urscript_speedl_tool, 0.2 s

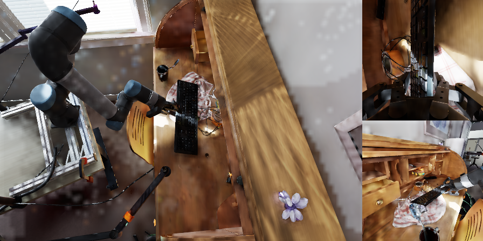R -25 931 527, 72 69 -7, -69 72 7, 41. Camera 1030, 0 89 46, 100 0 0

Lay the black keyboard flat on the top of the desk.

speedl(in_tool([0.001, -0.107, 0.034, -0.66, 0.00, 0.02]), a=5)
rq_move(133)
